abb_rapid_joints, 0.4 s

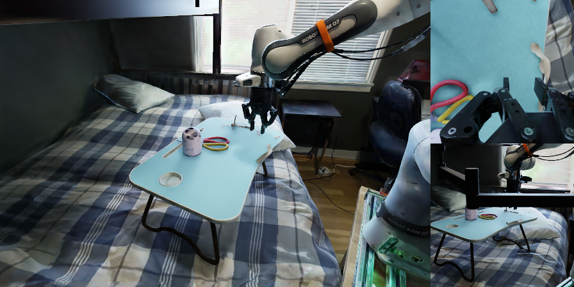R joints 13 -8 -10 -131 -1 124 -88, 490 21 347, -1 1 -100, -100 -2 1, 41. Camera 144 684 734, 55 -65 -52, -77 -64 0
MoveAbsJ [12.8,-8.1,-10.5,-131.2,-1.3,123.6,-88.5], vmax, fine, tool0;
g_MoveTo 41.1;

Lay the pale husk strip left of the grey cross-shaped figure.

MoveAbsJ [12.7,-17.7,-11.4,-143.0,-2.4,126.7,-100.1], vmax, fine, tool0;
g_MoveTo 41.0;
